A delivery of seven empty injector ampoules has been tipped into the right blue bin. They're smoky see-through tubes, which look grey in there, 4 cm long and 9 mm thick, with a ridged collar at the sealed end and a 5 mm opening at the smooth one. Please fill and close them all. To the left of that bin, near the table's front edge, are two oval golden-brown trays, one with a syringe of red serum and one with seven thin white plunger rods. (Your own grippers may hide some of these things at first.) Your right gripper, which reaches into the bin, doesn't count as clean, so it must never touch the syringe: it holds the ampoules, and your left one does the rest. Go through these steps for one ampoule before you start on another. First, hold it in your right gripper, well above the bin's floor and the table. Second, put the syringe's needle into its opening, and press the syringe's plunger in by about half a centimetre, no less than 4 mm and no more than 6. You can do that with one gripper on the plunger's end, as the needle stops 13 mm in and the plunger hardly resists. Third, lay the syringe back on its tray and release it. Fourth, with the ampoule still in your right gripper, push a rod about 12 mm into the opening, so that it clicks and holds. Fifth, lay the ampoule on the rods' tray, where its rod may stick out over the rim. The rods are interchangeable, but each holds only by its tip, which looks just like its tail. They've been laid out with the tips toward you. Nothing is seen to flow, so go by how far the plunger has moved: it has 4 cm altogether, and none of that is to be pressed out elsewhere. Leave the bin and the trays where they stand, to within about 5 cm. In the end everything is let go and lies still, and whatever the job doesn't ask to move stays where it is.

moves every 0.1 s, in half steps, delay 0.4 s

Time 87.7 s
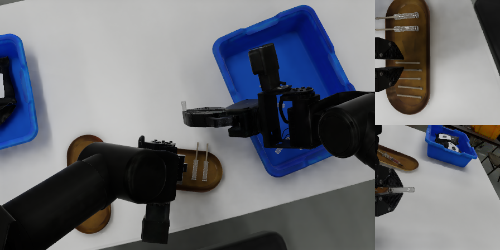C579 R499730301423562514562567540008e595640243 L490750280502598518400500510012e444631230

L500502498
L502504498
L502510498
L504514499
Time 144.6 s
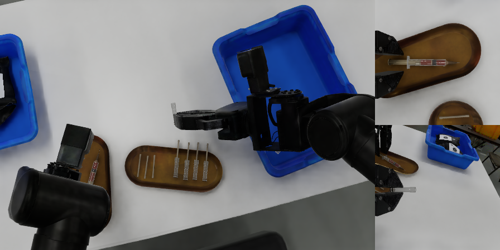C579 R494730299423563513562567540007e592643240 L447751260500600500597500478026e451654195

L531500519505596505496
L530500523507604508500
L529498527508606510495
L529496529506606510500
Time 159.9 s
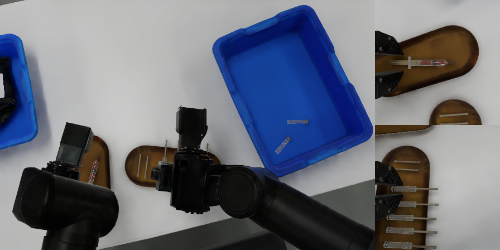C579 R488751274477596514597523495014e571652230 L447750260499600500597501477026e455655194

R569412529508458492500 L500514500
R612446557511440486500e582444583 L502510498
R631470567512426482500e575428596 L500506500
R651488576513420478500
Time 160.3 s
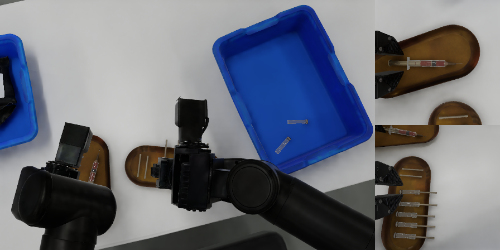C579 R490735273478597511597522504014e579649233 L447753260500600500598500478026e456655195

R647492577513418480500 Le486498499
R649494576510420482500 Le484498499
R646490571506420483500 L490498500
R635496564505420485506
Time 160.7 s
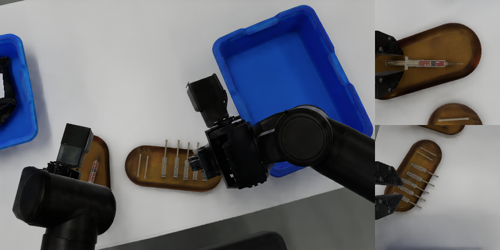C579 R514729282482598507584511553014e592638247 L447754260500600500598499478026e456655196

R601496545503444486506e534432532
R613502545501438486500e538434523
R603532543500436490500
R606560538501444488500
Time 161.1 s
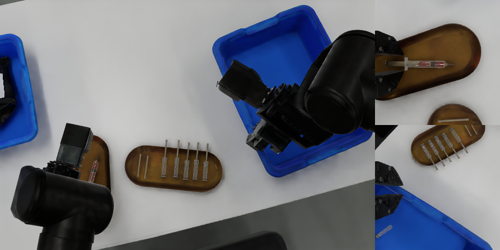C579 R539729294488599503546502589015e601623258 L447754260500600500598500478026e455654196

R569580521500468492500
R537588510499486496500 Le486498499
R507570495498494500500 Le484498500
R503550488 L493498503
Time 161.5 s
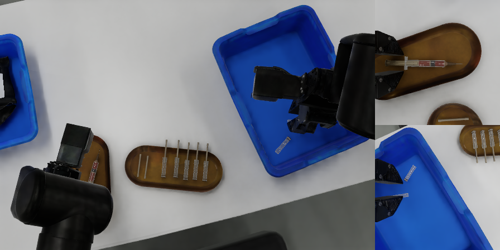C579 R558735302494600500505500600020e605615262 L447754260501600500598499478026e454654196

R497524493
R497510493
R497504495
R497502497
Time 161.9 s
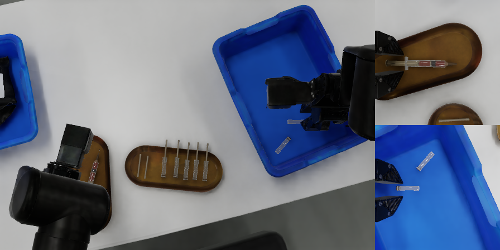C579 R563748304496600500499500600020e601619262 L446754260500600500598500478026e453654196

R497502497
R498502498
R498502498
hold
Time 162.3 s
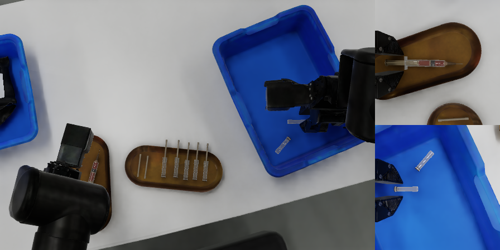C579 R563749304496600500499500600020e600620261 L447754260501600500598499478026e453654196

hold
hold
hold
R500502500
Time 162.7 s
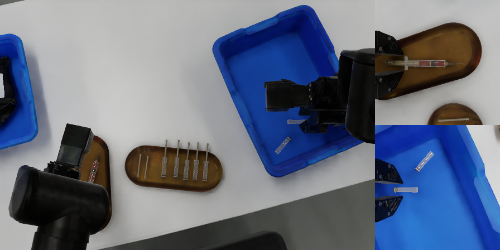C579 R563749303496600500499500600020e599621261 L447754260501600500598499478026e453654196

R500506500
R498512500
R498516500
R498518500
R500518500
R500514500
R500508500
hold
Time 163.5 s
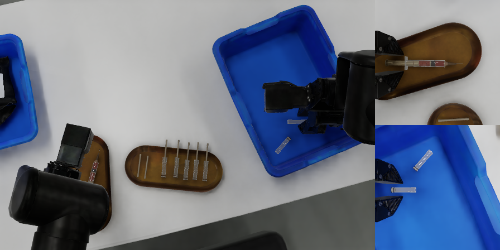C579 R563752303496600500499500600020e598622261 L447754260501600500598499478026e453654196

hold
R500500500500498500480 L500500500500500500474
R500500500500498500480 L500500500500500500474
R500500500500500500487 L500500500500500500481e488498499
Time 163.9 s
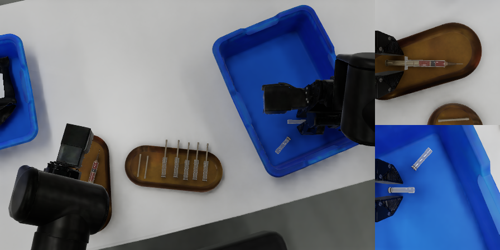C579 R563754303496600500499500600020e596623261 L447754260501600500598499478026e453654196

R502500500500500498493 L500500500500500500494e488498499
R502500500500500498493 L498500500500500502494
R500500500500498500493 L500500500500500502494
L506502499
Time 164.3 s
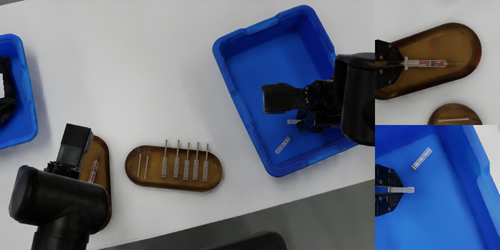C579 R563754303496600500498500600008e596623261 L447754260501600500598499478007e452654196

L502500498
hold
hold
hold
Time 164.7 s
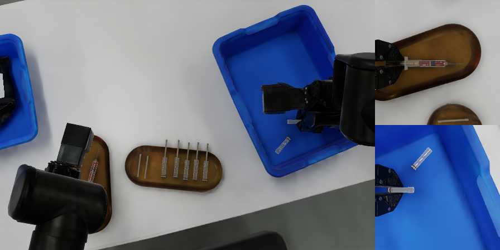C579 R563754303496600500498500600008e596624261 L447754260500600500598500478007e452654196

hold
hold
hold
R502486500
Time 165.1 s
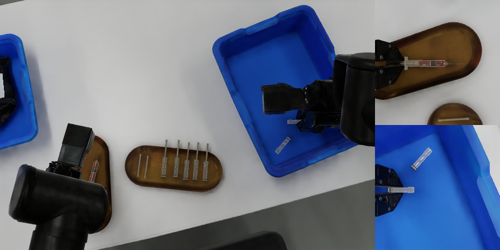C579 R563754303496600500498500600008e596623261 L447754260500600500598500478007e451654196

R502470500
R495428503502500500493 L500486500502502500494
R489396506506500501493 L500470500504504501494
R453386510519496506493 L500432508510520502494
R424390512530492511493 L500402516515536505494
R382424499542484515493 L502394546514562509494
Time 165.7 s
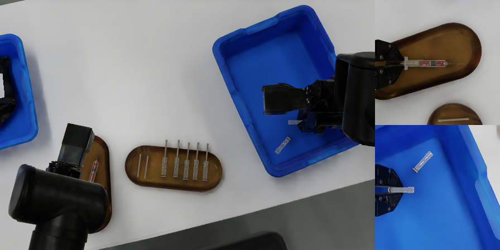C579 R563748302497600499497501600008e600620261 L447753260500600500597500478007e449654195

R363456499550484515493 L507400563508578512494
R349488479550482513493e458574478 L502426595505588513494
R342500474550482513493e435594471 L500452613501592513494
R342510463549484511493 L498476602494574511494
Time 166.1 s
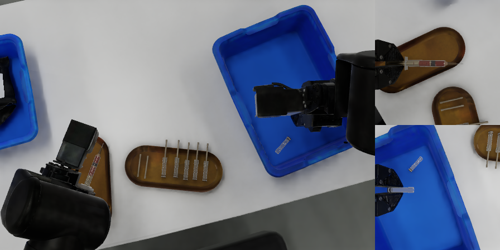C579 R549728306491597521493478597008e606615261 L450737263500600507589503455007e439650195

R344510466549484509493 L498484594492556507494e508452586
R357510473545486508493 L509488570495536503494e521474556
R373512472540490505493 L515494542498518502494
R414510479528494502493 L518498520498508502494
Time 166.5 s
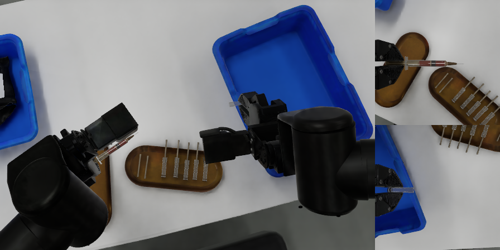C579 R520725306480580557486440579008e596627257 L453728280499600506547506412007e426639208

R441508481516496501493 L518498512
R477506495508498500493 L515498505
R491504496 L510500502
L504500501
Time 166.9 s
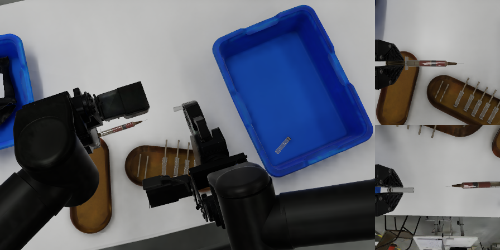C579 R498725304472560575484420558008e580639251 L455727289499600503532504405007e427634218

hold
hold
hold
L505500503
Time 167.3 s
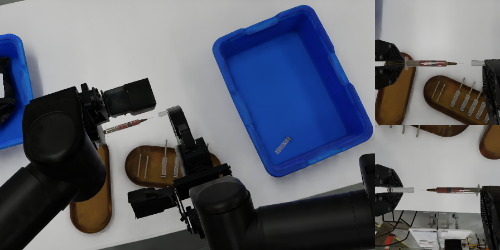C579 R493726303471556578483417553008e574642248 L457726290499600503531503405007e430634219

L509500506
L509500504
L507500504
L506500501
L506500501
hold
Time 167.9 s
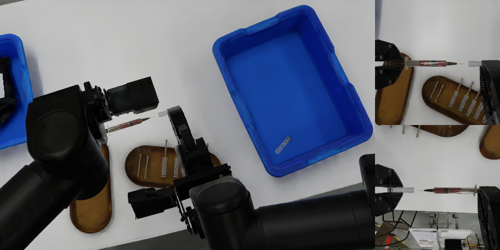C579 R493726303471556578483417553008e574642248 L458726291499600503531503405007e430634220

hold
hold
hold
L503500503
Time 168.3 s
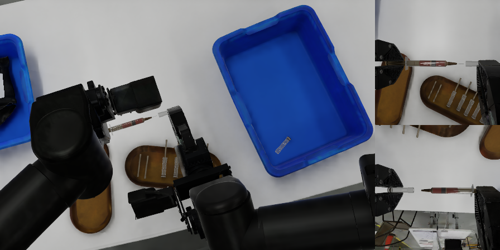C579 R493726303471556578483417553008e574642248 L459726291499600503531503405007e431634220

L507500504
L513500505
L517500506
L519500506
L519500506
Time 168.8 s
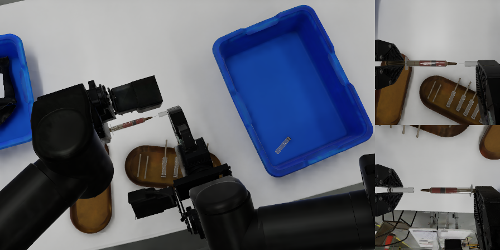C579 R493726303471556578483417553008e574642248 L460726291499600503531503405007e432634221

L515500505
L513500505
L509500504
L506498501
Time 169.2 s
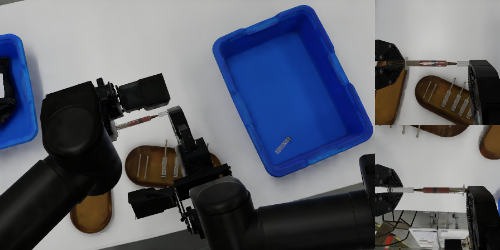C579 R493726303471556578483417553008e574642248 L463727292499600503531503405007e434634222

L504498501
L504498501
hold
hold
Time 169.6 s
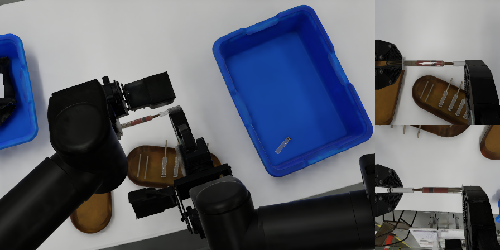C579 R493726303471556578483417553008e574642248 L464727293498600503531503405007e436634223

hold
L496500499
L490500498
L477500493
L466502488
L463502480500490500494
L469504473498482500494
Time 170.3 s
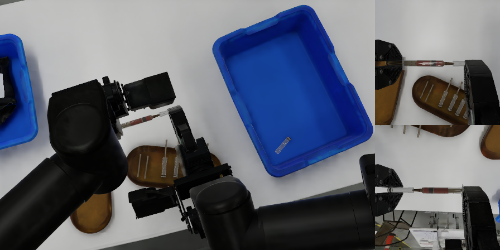C579 R493726303471556578483417553008e574642248 L464726293499600503530504405007e434634222

L470510442498454498494
L465516417498428498494
R500502500492504508493 L466550386495408495494
R500502498486508519493 L464580373493396492494
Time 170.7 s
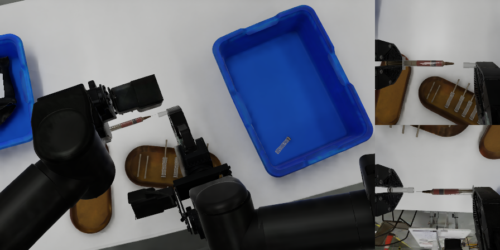C579 R493726303471556578483417553008e574642248 L459726290499600503536504407007e432636218

R506502501466518542493 L478608376492408492494
R511506498450526559493 L490622387492424492494
R521504509438536568493 L503602421492454492494
R524508503427540572493 L511574449493478492494
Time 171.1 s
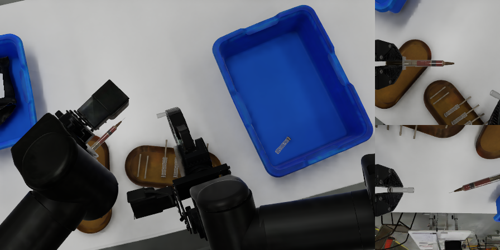C579 R492726302469557576487418557008e576642247 L450730277497600505577505437007e434643208

R525506508422544567493 L508540481497494497494
R527512508419546562493 L505524489
R521510507416546557493e512514466 L501514494
R521514505411546550493e493516476 L499508496
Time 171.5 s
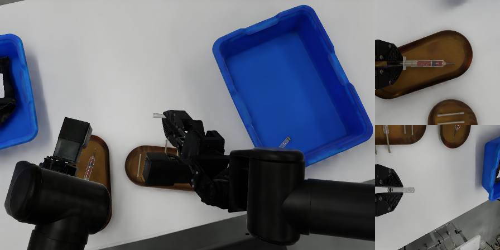C579 R490727300454568557531452582008e589642244 L446749262499600501597501476007e450654195

R513510505415542543493 L499506496
R509508506421536536493 L501504496
R506504510446524523493 L501502496500498500520
R502498517469516512493 L501502496500498500520
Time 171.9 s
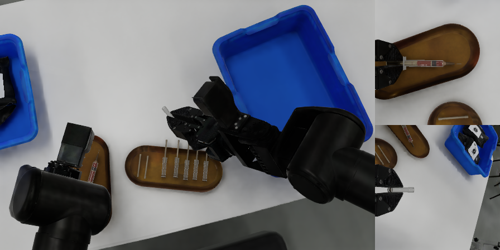C579 R492728299436570530562525574008e596643239 L447753260500600500597500477007e452654196

R498496510487506505493 L501502494498500500518e490498500
R500498508 L499502496498500500508e490498500
R499498506 L490500500
R499498504
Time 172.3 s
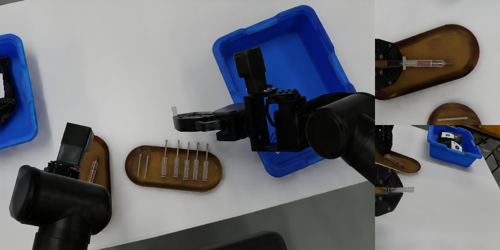C579 R494730298425565511564569534008e591644240 L447753260500600500597500478019e452654196

R499498504 L504502499
hold
hold
hold
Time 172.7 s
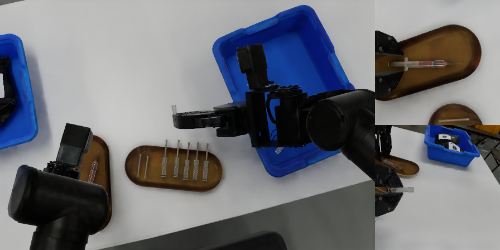C579 R494730299424564510564570533008e590644241 L446753260500600500597500478026e452654196

hold
hold
L498482500
L498464500
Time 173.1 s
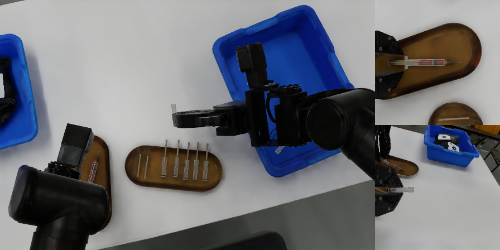C579 R494730299424564510564570533008e590644241 L447754260500600500597500478026e452654196

L503460507502512500500
L507466508504526501500
L515480514506556501500
L522492519505582503500
L524498522505598505496
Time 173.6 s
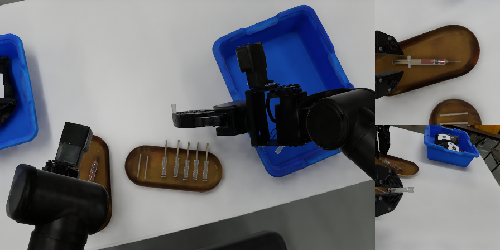C579 R494730299424564510564570533008e590644241 L448749260501600499597499475026e448653195

L521496525507606508500
L520496529508608510495
L523496527508608510500
L524496530508606510495
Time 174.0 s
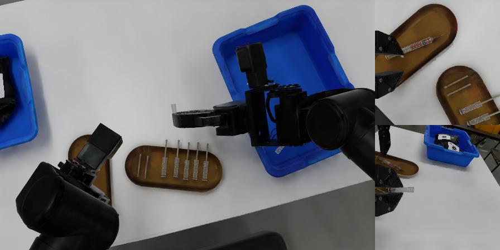C579 R494730299424564510564570533008e589644241 L455747263503600503572500430026e436650196

L522496529508606510500
L524496532508606512495
L521496533510604512500
L527494537509604514500
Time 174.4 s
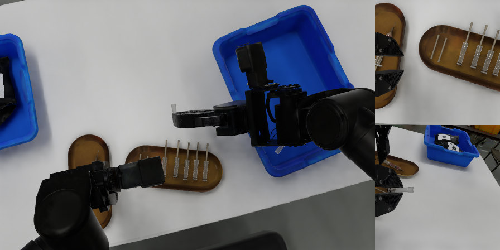C579 R494730299424564510564570533008e589644241 L462746267502600507511506401021e426643201

L533494538509604514500
L536492541511604515495
L534492540511604517495
L531496535507586514495
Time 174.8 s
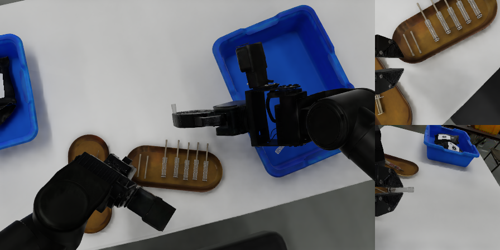C579 R494730299424564510564570533008e589644241 L469747271502599510438509422017e423635211

L526500532508568512500
L514514519505538507500e540500523
L508526508501516504500
L506520499
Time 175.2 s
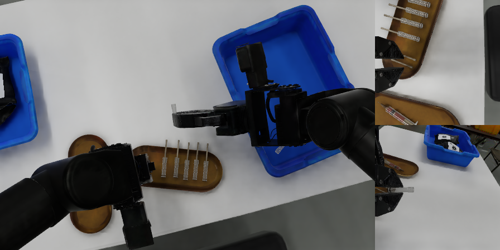C579 R494730299424564510564570533008e589644241 L477747277502599515400504492013e430629225

L508508493
L503502497
hold
hold
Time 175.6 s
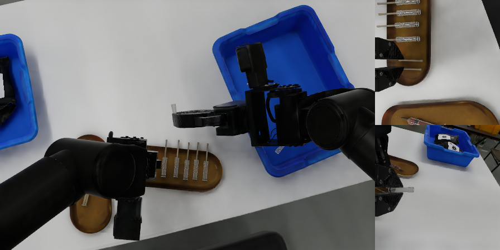C579 R494730299424564510564570533008e589644241 L478750280502599517400500509012e437628230

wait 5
L500502500
L502504500
L502508500
L502512500
L500516500
L502516500
L502512500
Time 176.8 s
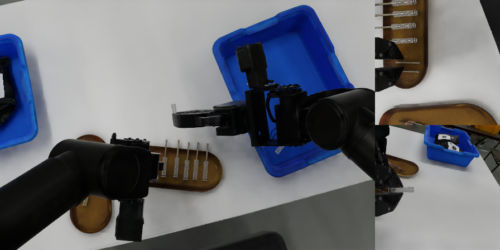C579 R494730299424564510564570533008e589644241 L479751280502599517400500510012e439628230

L502508502
hold
hold
L500500500500500500488
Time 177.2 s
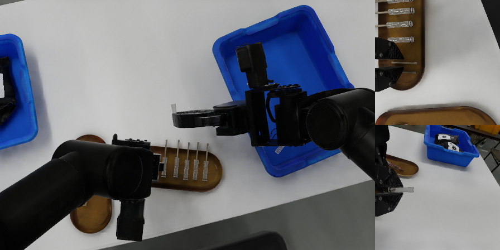C579 R494730299424564510564570533008e589644241 L479754280502599517400500510012e441630230

L500500500500500500488
L500500502502500500493
hold
hold
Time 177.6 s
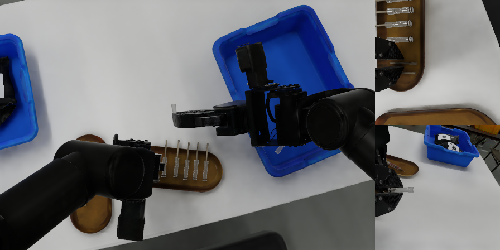C579 R494730299424564510564570533008e589644241 L479754280502599517400500510007e441630230

hold
hold
hold
hold
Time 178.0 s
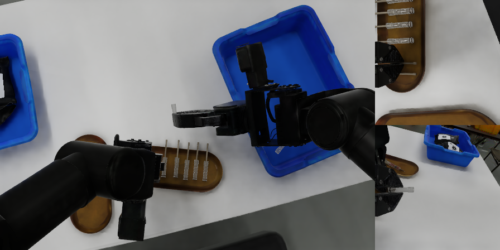C579 R494730299424564510564570533008e589644241 L479754280502598517400500510002e441630230

L500486500
L500474500
L497440522501498494498
L491414539504498493498
L492394592516492485498
L502388630522488474498
L530400654527484463498
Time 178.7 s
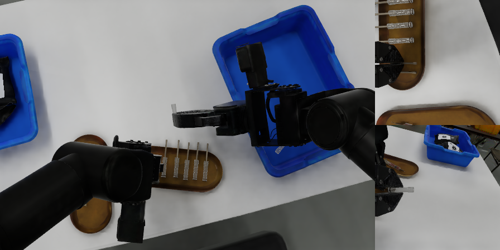C579 R494730299424564510564570533008e589644241 L479751280502599517400500510003e438628230

L555418661529482459498
L558452619527482461498e526520502
L557478578525486462498e519534486
L532504521515490470498
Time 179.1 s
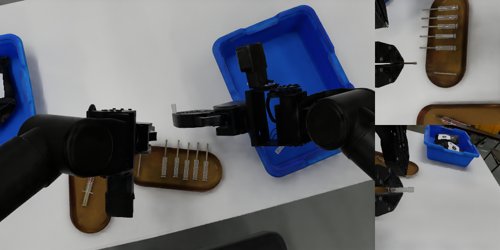C579 R494730299424564510564570533008e589644241 L481730302518594530402518504003e431621232

L515508495508494481498
L505506487502496490498
L503506484
L504502491
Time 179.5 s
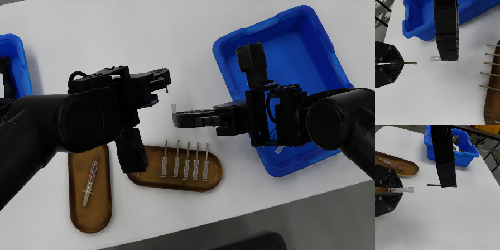C579 R494730299424564510564570533008e589644241 L490723320535581547408540499003e433622232

L503500495
hold
hold
hold
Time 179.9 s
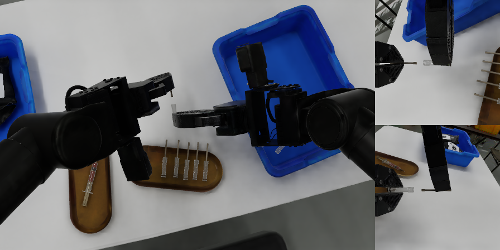C579 R494730299424564510564570533008e589644241 L492724317538578549411545498003e431625229

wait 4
L501500496
L501500494
L501504488
L501504486
L501504488
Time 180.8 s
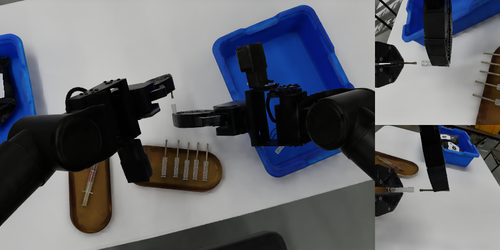C579 R494730299424564510564570533008e589644241 L492724317539578549411545498003e430626228

L499504494
L498502498
hold
L498502498
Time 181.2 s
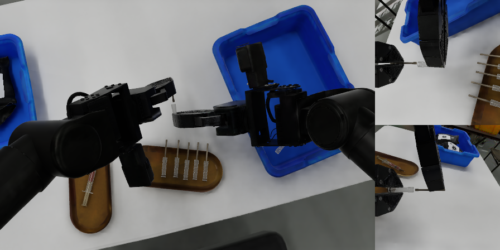C579 R494730299424564510564570533008e589644241 L492724315539578549411546498003e429626227

L498502498
L499502496
hold
hold
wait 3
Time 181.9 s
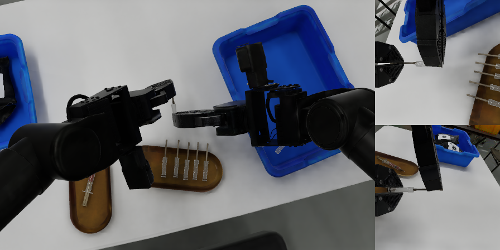C579 R494730299424564510564570533008e589644241 L492725314539578549411545498003e429626227

L500502502
L499500506
L501500504
L500498502
L500498500
hold
L500500500
hold
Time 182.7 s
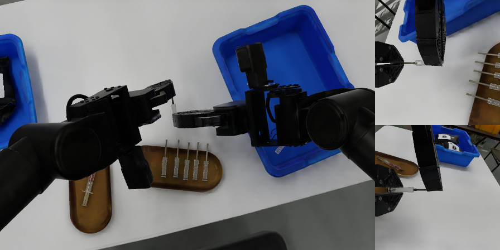C579 R494730299424564510564570533008e589644241 L492725314539578549411545498003e429626227

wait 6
L501500496
L501502494
L503504488
L503504488
L503504488
